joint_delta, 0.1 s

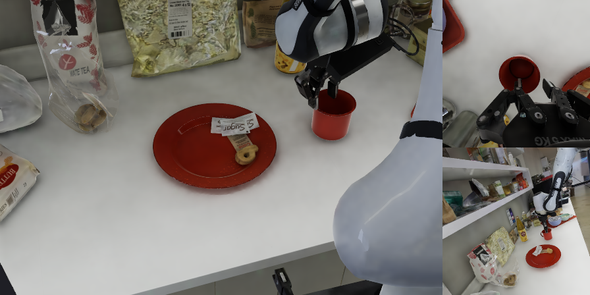R joints -16 28 3 -122 -19 154 -16, 575 -129 99, 6 -13 -99, -34 93 -15, 46. Camera -273 323 861, 69 -19 -69, -27 -96 0

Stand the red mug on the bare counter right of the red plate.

R476420532481545427455499
